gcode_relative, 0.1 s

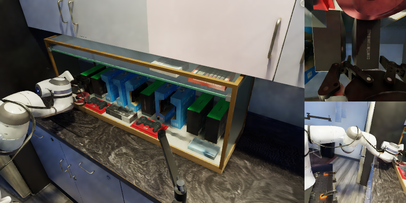R 983 -8 157, 88 -41 -25, 42 91 0, 86. Camera -252 -552 793, 83 8 -56, 6 -100 -6

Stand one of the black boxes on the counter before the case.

G91 G1 X-0.1 Y-0.6 Z0.8 A0.0 B0.0 C0.0 S86.5
